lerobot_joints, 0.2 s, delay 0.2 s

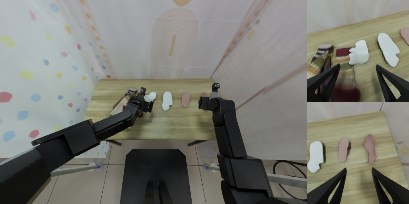R joints 2 11 -1 -104 -8 -10 68, 506 -281 125, 55 -8 -83, -14 -99 1, 61. L joints 23 -26 -66 90 40 36 -27, 547 79 76, 70 -26 -66, -35 -94 0, 91. Torso joints 20. Base. Camera 220 23 629, 50 0 -87, 1 -100 0
{"right_j1.pos": 1.5, "right_j2.pos": 10.6, "right_j3.pos": -0.7, "right_j4.pos": -103.6, "right_j5.pos": -8.4, "right_j6.pos": -9.7, "right_j7.pos": 68.1, "right_grip.pos": 61, "left_j1.pos": 22.7, "left_j2.pos": -25.8, "left_j3.pos": -65.7, "left_j4.pos": 90.3, "left_j5.pos": 40.2, "left_j6.pos": 35.6, "left_j7.pos": -27.1, "left_grip.pos": 91, "t1.pos": 20.0, "forward.pos": 0.0, "left.pos": 0.0, "turn_left.pos": 0.0}

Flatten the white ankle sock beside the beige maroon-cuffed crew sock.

{"right_j1.pos": 1.5, "right_j2.pos": 10.6, "right_j3.pos": -0.7, "right_j4.pos": -103.6, "right_j5.pos": -8.4, "right_j6.pos": -9.7, "right_j7.pos": 68.1, "right_grip.pos": 62, "left_j1.pos": 21.8, "left_j2.pos": -22.6, "left_j3.pos": -64.5, "left_j4.pos": 83.2, "left_j5.pos": 40.8, "left_j6.pos": 33.5, "left_j7.pos": -20.7, "left_grip.pos": 92, "t1.pos": 20.0, "forward.pos": 0.0, "left.pos": 0.0, "turn_left.pos": 0.0}
